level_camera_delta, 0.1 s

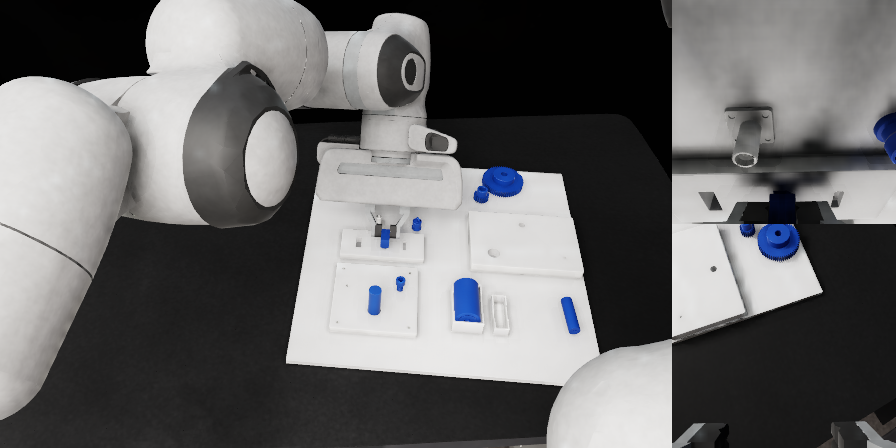R 463 543 690, -19 98 9, 42 0 91, 46. L 69 678 657, -7 79 -61, 99 -1 -11, 11. Camera 710, 0 71 70, 100 0 0

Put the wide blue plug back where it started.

R452500496502494508499 L498467496500500500489
